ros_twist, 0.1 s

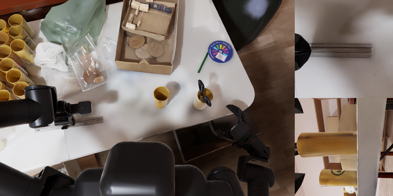R 322 -314 97, 77 64 1, -64 77 0, 94. L 305 303 46, 0 0 -100, -99 -10 0, 0. Camera 59 -22 1138, 30 -1 -95, -3 -100 0

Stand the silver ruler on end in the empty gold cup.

right_twist: {linear: {x: 0.000, y: 0.000, z: 0.000}, angular: {x: 0.00, y: 0.00, z: 0.00}}
right_gripper: {position: 0.094}
left_twist: {linear: {x: 0.006, y: 0.005, z: -0.089}, angular: {x: 0.00, y: 0.00, z: 0.00}}
left_gripper: {position: 0.041}
